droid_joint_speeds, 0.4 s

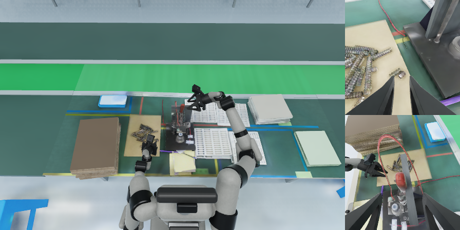R joints -37 32 -13 -104 15 46 -81, 532 -46 362, 2 84 -54, 99 -10 -12, 54. L joints 36 24 4 -142 4 39 -18, 424 170 81, 81 -29 -50, -34 -94 0, 20. Camera -93 40 1238, 53 1 -85, 1 -100 0

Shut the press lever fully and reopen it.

[-0.05, -0.08, -0.15, 0.04, 0.06, 0.01, 0.17, 0.39, 0.00, 0.00, 0.00, 0.00, 0.00, -0.01, 0.00, 0.75]
